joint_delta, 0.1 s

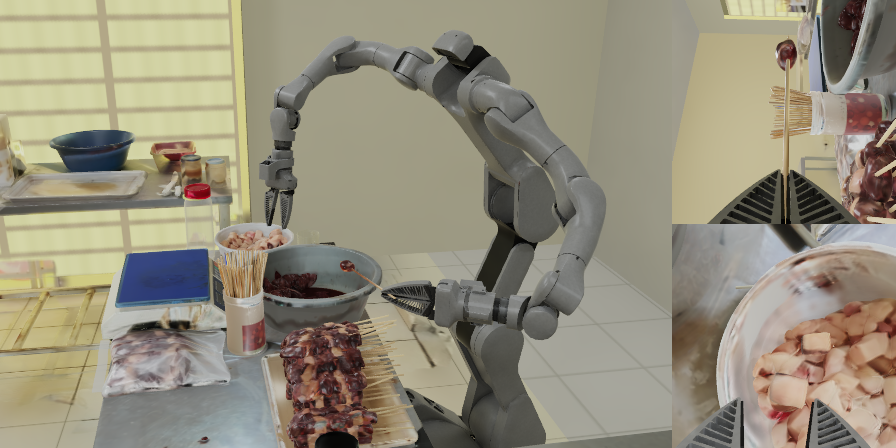R joints 74 -73 -146 -111 81 -54 9, 443 -344 143, 14 11 -98, 64 -77 0, 48. L joints 82 50 -27 -67 90 -65 63, 384 404 225, 77 -64 -1, -1 1 -100, 2. Camera 968 1692 905, -32 -88 -34, -94 34 0

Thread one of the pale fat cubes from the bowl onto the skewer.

R496500497507493506507501 L500500500500500500500498
